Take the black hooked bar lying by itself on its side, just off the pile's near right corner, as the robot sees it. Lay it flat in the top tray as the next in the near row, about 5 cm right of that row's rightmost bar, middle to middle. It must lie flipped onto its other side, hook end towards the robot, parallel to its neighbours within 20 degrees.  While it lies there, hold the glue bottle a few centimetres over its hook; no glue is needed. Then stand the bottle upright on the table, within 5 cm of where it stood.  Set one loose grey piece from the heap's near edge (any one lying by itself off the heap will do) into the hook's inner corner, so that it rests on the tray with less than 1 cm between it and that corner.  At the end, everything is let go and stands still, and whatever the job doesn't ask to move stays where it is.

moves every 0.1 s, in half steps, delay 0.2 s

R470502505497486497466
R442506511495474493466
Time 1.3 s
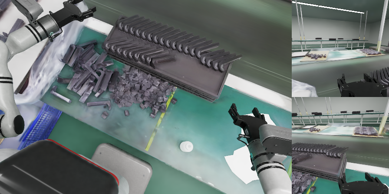C575 R581644280513560579598503482064e540631192 L450638374564524573576498435065e403632262

R426506514493468492477
R426506514493468492494
R450502510495478493500e516492492
R450502510495478493500e518492491
R441504509495472491500
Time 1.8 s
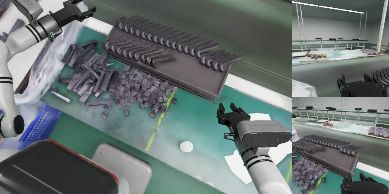C575 R565646283498563577600497506031e542630192 L450638374564524573576498435065e403632262

R450504508495478493500
R450504510495478493500
R438506510493472492500
R448502510496476495500
R450502510495476493500
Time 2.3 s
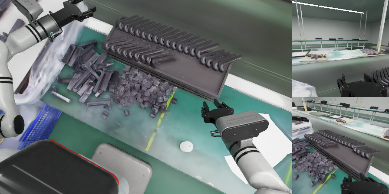C575 R552647285485568572596491528031e545628193 L450638374564524573576498435065e403632262

R438506510493472492500
R450502508495478493500
R452502509495478493500
R438506510493472492500e518486532
R448504510495476493500e515488524
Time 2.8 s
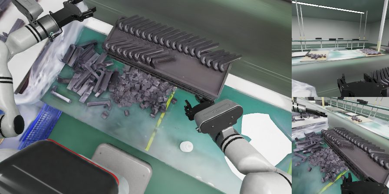C575 R540648287476571566588488545031e548627199 L450638374564524573576498435065e403632262

R452504509495476493500
R440506511493472492500
R450504510495478493500
R450506510495478493500
R437512508493472492500
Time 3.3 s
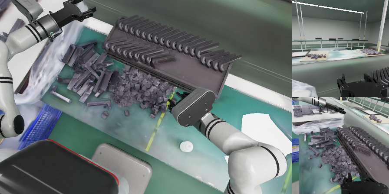C575 R526649289467576556575485565031e550624207 L450638374564524573576498435065e403632262

R450506508496476495500
R452510509496476495500
R440518509493472492500
R450510508496478495500
R453512506496478495500
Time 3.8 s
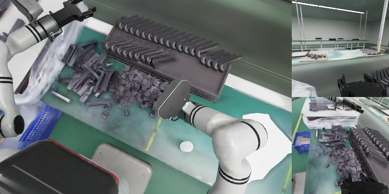C575 R513652291461581544558485580031e550621216 L450638374564524573576498435065e403632262

R441520507495470491500
R450512508496478495500
R454514508496478495500e495480534
R443526506495470491500e491472544
R455516506495478493500
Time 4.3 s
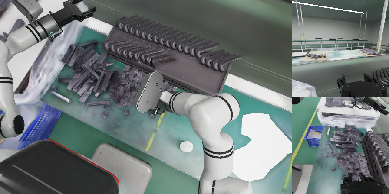C575 R501656292458585532540486591031e546617226 L450638374564524573576498435065e403632262

R455518506496480495500
R444530506495472491500
R453522505496478495500
R457520505496480495500
R458526503493478494500e478470538
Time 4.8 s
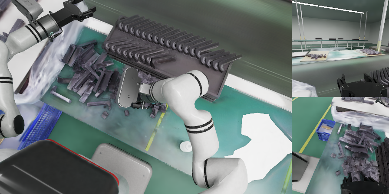C575 R489663294458589518518488598031e542612236 L450638374564524573576498435065e403632262

R452524503495476493500e476466539
R474512505499488496500
R480510503499490498500
R479514501497488497500
R475514501497488497500
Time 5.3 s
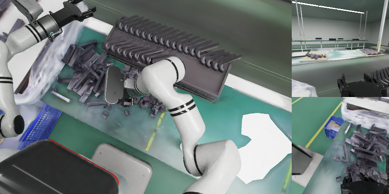C575 R481668295460591509502491600031e537607243 L450638374564524573576498435065e403632262

R478510499497490499500
R483508500497492499500e497480514
R485508501e499478513
R489504504501496497500
R491506503499494498500
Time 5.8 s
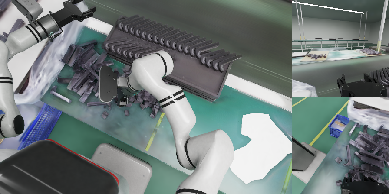C575 R476671294461592503493494600031e532603247 L450638374564524573576498435065e403632262

R487508500499492498500
R491504499
R494500500
Re503492503
hold
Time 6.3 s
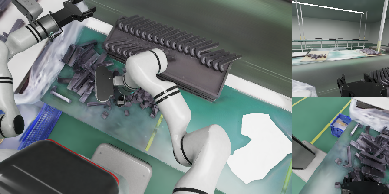C575 R474672295462593501489494599031e530601248 L450638374564524573576498435065e403632262

hold
hold
hold
hold
hold
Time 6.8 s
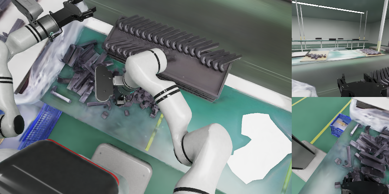C575 R474672295462593501489494599031e530600249 L450638374564524573576498435065e403632262

hold
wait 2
R473512495496500508491
R445522488493500515491
R434528484491500516494
R444528487492500514500
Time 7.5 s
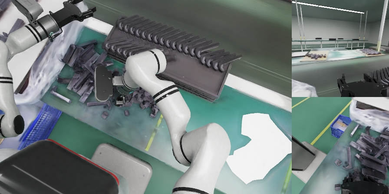C575 R469675294458591499489496599023e528601249 L450638374564524573576498435065e403632262

R456526491493500511500
R463520492495500510500
R479510495e497494503
R488512496e501494504
R497516503
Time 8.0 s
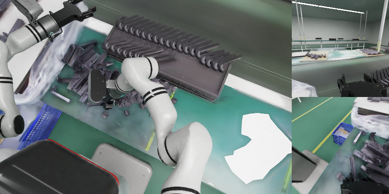C575 R459681292450587494489500599022e522603249 L450638374564524573576498435065e403632262

R496518500
R492514496
R493514498
R495514498
R493512498
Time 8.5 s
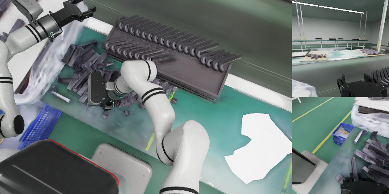C575 R459684292450587495490500599022e521603249 L450638374564524573576498435065e403632262

R493510498
R496506500e501492504
R496500500e506492504
R499498503
hold
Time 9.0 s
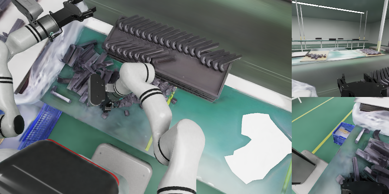C575 R458687292450586494489500599022e519603249 L450638374564524573576498435065e403632262

R500500500
hold
hold
hold
hold
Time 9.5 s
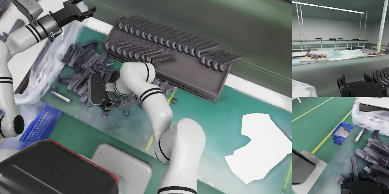C575 R458687292450586495489500599022e519602250 L450638374564524573576498435065e403632262

R499500498500500500478
R499500498500500500478
R502500499500500500488
R503500501500500500490
R503500501500500500490
R500500500500500500490
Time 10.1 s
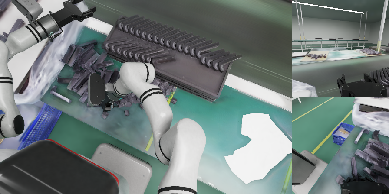C575 R458687292450586495489500599011e520602250 L450638374564524573576498435065e403632262

R502474499
R504446500
R510438503498506507490
R514446503495512515490 Le478496498
R517456505489520523490 Le473496497
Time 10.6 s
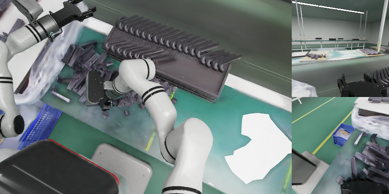C575 R458680292449586495490500600011e524601250 L450638374564524573576498435065e403632262

R515462505487524528490 L494500500
R516464503488526530490 L498500501
R513464501488526530490 L504502499
R517464505488526530490e546518468 Le474494499
R519462506488524532490e541516468 Le470494498
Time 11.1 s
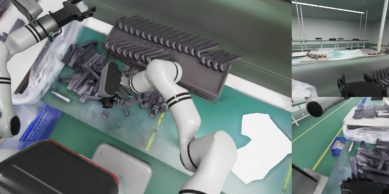C575 R461669292431573498508509599011e535605245 L450638374564524573576498435065e400632262

R523462511488526532490 L494500500
R524462513486526531490
R521466509486524531490
R518472508488526530490
R518476508488526530490 L513496478490506489469e471492498
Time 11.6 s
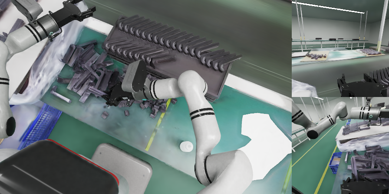C575 R466660294415552508524525594011e544610236 L450638374564524573576498435065e397631262

R519474510488526532490 L525492457480512480469e466492495
R517472511486526533490 L527492447477514477479
R517472511486524531490 L531492444476516475495
R519470512488524530490 L532492443476516475500
R520470514488526532490 L529490445473516474500
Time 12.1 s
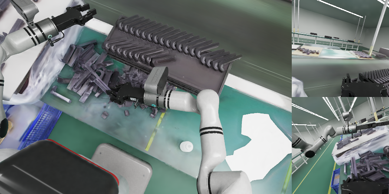C575 R471653297408530524535543583011e546618226 L455637365573524565569478431035e393630261

R522472513488526532490 L531492444473516474500e483496494
R523470515488526532490 L531492444476514475500
R523470515488526532490 L530494442474516475500
R523470515488526530490 L532492441473516474500
R524470514488526530490e490520455 L532492443473516474500
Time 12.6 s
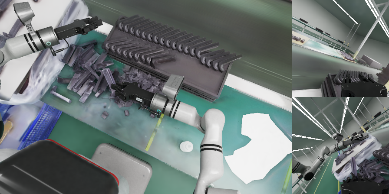C575 R476646300409509542538562569011e544624215 L463634351586518549550448431034e390630259

R525470516488526532490e490518455 L534492443473516474500
R526474514488526530490 L534492443473516474500
R526472514488526530490 L534492441473516474500
R524472514488526532490 L532492441473516474500e498502484
R524474514488526532490 L532492441473514474500e496502484
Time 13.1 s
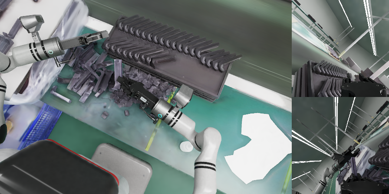C575 R483638303422491562532580551011e539630203 L472631335595504532523422442034e393631257

R524474514488526530490e475512456 L529492445473514474500
R526472514488526530490e477508455 L531492446473514474500
R530474512488526530490 L536490446473516474500
R529474515488526530490 L537490450473516472500
R516484509492516520490 L544492464483510483500e507502495
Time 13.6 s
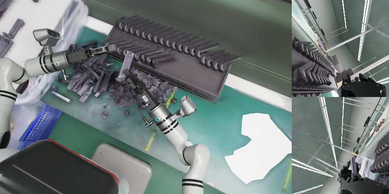C575 R488632306440481578520590538011e533633193 L480629322597489521499409458034e395632253

R508494504498506507490 L547492476493504494500e498500494
Re523494500 L534494489
Re530494500 L528498496
L526500495
L522498496e488496509
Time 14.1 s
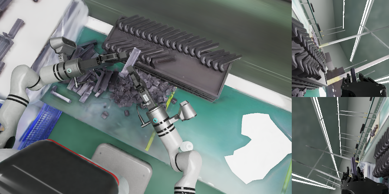C575 R491629308449478583513594533011e529634188 L490627316597481517488406468034e397633252

L520498497e481494513
L513500500
Re524494502 L513500500
Re526494501 L516498496
L518500496e490496512
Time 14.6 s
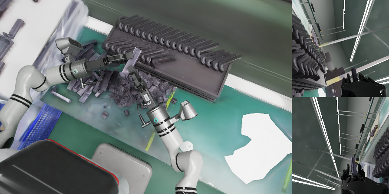C575 R491629308450478584513594533011e531634188 L494627315597481517488406468034e396633253

L511500496e482494515
hold
hold
hold
hold
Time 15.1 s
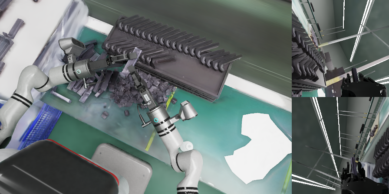C575 R491629308450478584513594532011e533633188 L496626315597481517487406468034e395632254

hold
hold
hold
L495500504500500500487
L489500506500500500488
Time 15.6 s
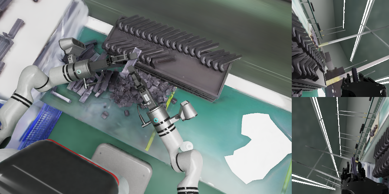C575 R491630308450478584513594532011e534633188 L496626315597481517487406468034e394632254

L491500505500500500470
L499500503500502500476
L500500500500502500487
L500500500500500500488
L500500500500500500488
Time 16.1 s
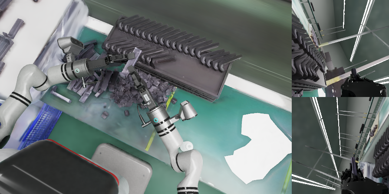C575 R491630308450478584513594532011e534633188 L495627316597481516487406468012e394632255

R500500500500500500522
R500500500500500500522
R500500500500500500518
hold
hold
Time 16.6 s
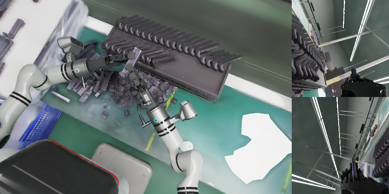C575 R491630308450478584513594532030e534633188 L495627316597481516487406468012e394632255

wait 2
R513506478
R526512456
R538520441498500494528 L516504503509504507490e487490528
R539518437498498488528e536476446 L534508507519506517490e484482550
R530514453498498488519e530478461 L529506509517506517490
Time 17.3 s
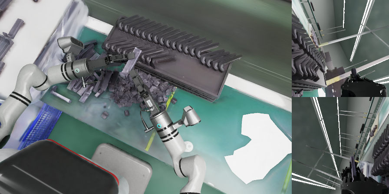C575 R494631302449478583514594533036e535632184 L496627316597482516488406467012e394631256

R530516453498498482500 L528506507517506517490
R532516443499496473500 L532510507520508518490
R536518448499498473500 L532506505519508517490
R536518446497498474500 L532508507518508519490
R535516440498496471500 L534510507520508520490
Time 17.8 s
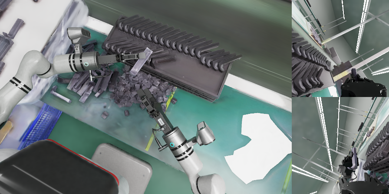C575 R502634289444488582528590532060e543625172 L504629317600495508499412453012e392627267

R536516446497496474500 L532504505521506516490
R534518447497496474500 L532506505519506517490
R535518440498496471500 L534508507520508520490
R535516445499496473500 L531506508520508518490
R533516445497496474500 L531506508519508517490
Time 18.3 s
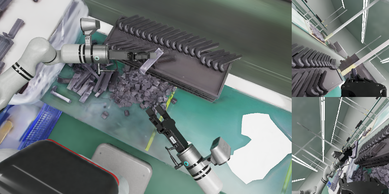C575 R510638276440503580547582532060e550615162 L512632319599510502510420440012e394622278

R535516440498496471500e497460458 L533510509520508518490
R533516445497498475500e493466462 L531506508519508517490
R531516446497498475500 L531506510521506518490
R535516440498496471500 L534510511522506520490
R533516445497496474500 L531504508521508516490
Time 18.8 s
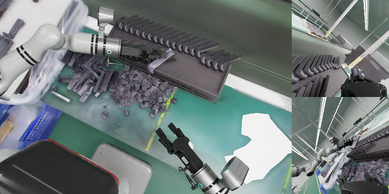C575 R519641261440519578566567534060e550604152 L520634321596528499518434427012e399613290

R533516445497496474500 L529506509519508517490
R535516440498496471500 L531510508520508520490
R531516446497498475500 L530506506519508517490
R533522450497496474500 L529506509521508518490e540468522
R539528449497494469500 L529512509523508521490
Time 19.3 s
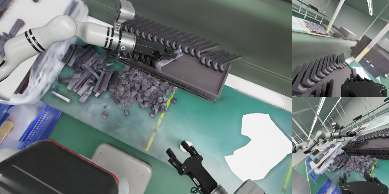C575 R527645248444533576578551535060e549595145 L528636322591541498521449417012e406605298

R532524460495498476500e482488485 L525506504519508517490
R531534469495498476500e481500488 L525512506519508517490
R536544472499496468500 L529524510523508521490
R531534480498498477500 L526514501518508515490
R530540489499498479500 L525516497516508513490
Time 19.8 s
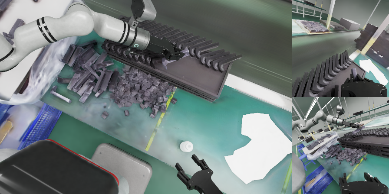C575 R535652238451548573587531538060e546591141 L534640325583556501523468408012e417597302

R538554494498496471500 L521532505520508518490
R533550498497498475500 L522526501517508517490
R530546502500498477500 L518524498516508515490
R530550502500498477500 L513528501517508517490
R529548502499498479500 L512526498516508515490
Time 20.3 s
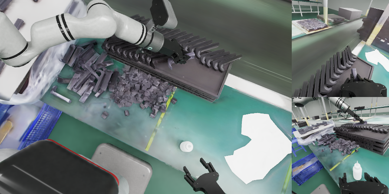C575 R544663235461559570591511541060e545593141 L539646326574567506521485403012e429591303

R518532504499498485500 L510516498512506509490
R508514504500500494500 L508522497507504508490
R501502502 L504526500507502506490
L505524496506502504490
L503516501
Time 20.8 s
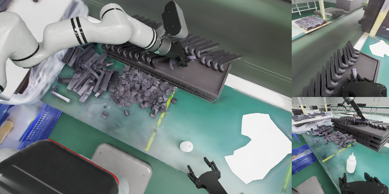C575 R549671236468564569591500542060e544596142 L541652326567573510517498401012e436589301

L503512501
L502512499
L501514497
L498516501
L498516501
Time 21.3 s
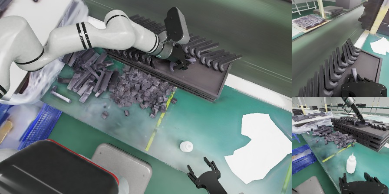C575 R549671236468564570591500542060e544596142 L542656326566574511516500401012e438590299

L498514501
L498508501
L499504503
hold
hold
